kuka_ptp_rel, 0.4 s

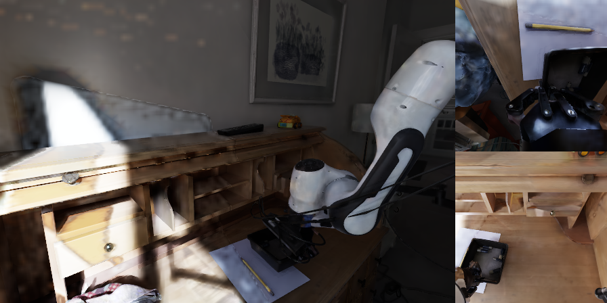R joints 23 17 -10 -137 -28 158 141, 510 107 55, 14 -18 -97, 97 -17 17, 6. Camera 179 679 539, 75 -63 -21, -65 -76 0

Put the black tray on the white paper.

PTP_REL {A1 3.66, A2 0.51, A3 0.06, A4 -0.42, A5 -0.73, A6 -0.19, A7 5.33}
GRIP(0.2)
